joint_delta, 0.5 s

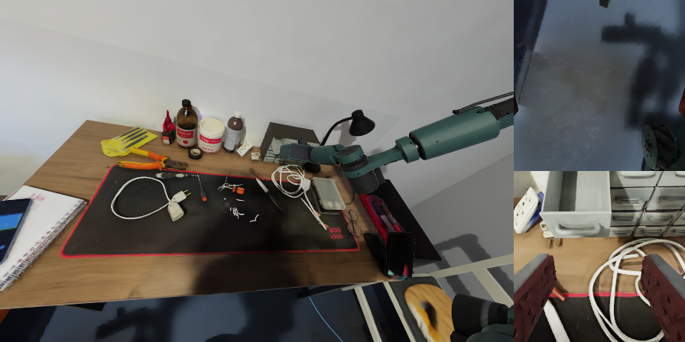R joints 60 54 113 113 28 -50 -49, 731 -425 170, 68 -21 -71, -30 -95 -1, 44. L joints -82 -89 105 -102 18 46 -23, 393 407 -329, 29 0 -96, 2 -100 0, 86. Base. Head -28 52. Camera 389 -21 558, 54 -44 -72, -37 -89 27

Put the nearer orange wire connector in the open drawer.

R514490495514499496496499 B500500500
